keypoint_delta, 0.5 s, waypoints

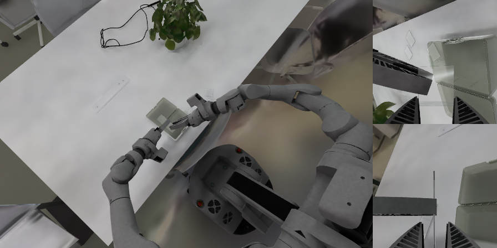R -59 937 278, -78 61 -15, 36 62 70, 30. L -101 937 281, 36 62 70, -55 74 -37, 46. Camera 1093, 0 96 29, 100 0 0

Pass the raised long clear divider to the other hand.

R497501501501502505497496499 L500500500503497502498503498
